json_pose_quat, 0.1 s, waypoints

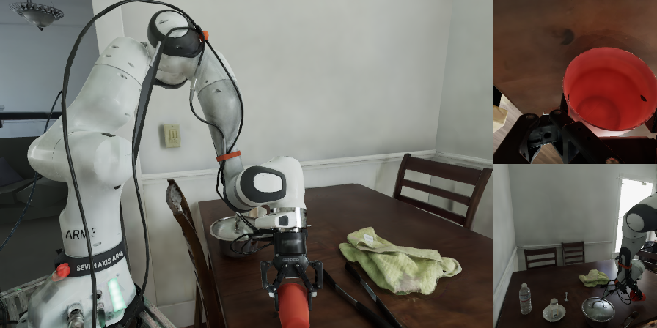R 287 -327 53, -36 -33 -87, 70 -72 -1, 70. Camera -137 -623 498, 68 70 -22, 71 -71 -3
{"arm": {"position": [0.287, -0.327, 0.053], "rotation": [0.088, 0.896, 0.366, -0.235], "gripper": 0.070}}

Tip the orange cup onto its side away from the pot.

{"arm": {"position": [0.295, -0.338, 0.042], "rotation": [0.105, 0.888, 0.370, -0.253], "gripper": 0.030}}
